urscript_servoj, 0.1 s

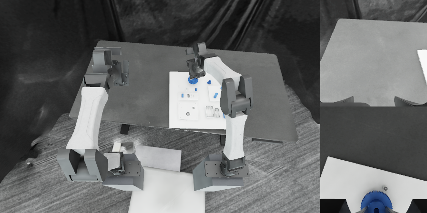R joints 14 127 102 -36 1 0, 493 -130 45, 49 11 -87, 23 -97 1, 28. L joints 0 73 72 -41 0 1, 342 248 229, 75 -1 -66, -2 -100 -1, 74. Camera -131 50 871, 47 1 -88, 1 -100 -1
servoj([0.2415, 2.2100, 1.7787, -0.6209, 0.0108, 0.0020]) # right
rq_move(157) # right
servoj([-0.0061, 1.2741, 1.2627, -0.7103, 0.0082, 0.0170]) # left
rq_move(0) # left

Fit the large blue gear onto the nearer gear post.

servoj([0.2417, 2.2339, 1.7873, -0.6213, 0.0064, 0.0039]) # right
rq_move(255) # right
